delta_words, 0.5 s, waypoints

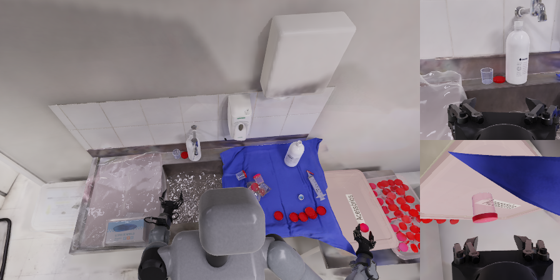R 847 1397 328, 50 34 80, -80 -16 57, 68. L -238 1257 510, 9 29 95, 100 0 -10, 89. Camera 1710, -2 83 56, 100 2 0

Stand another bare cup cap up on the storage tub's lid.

R left 70 up 107 away 65 ccw 12 tipleft 26 open 1
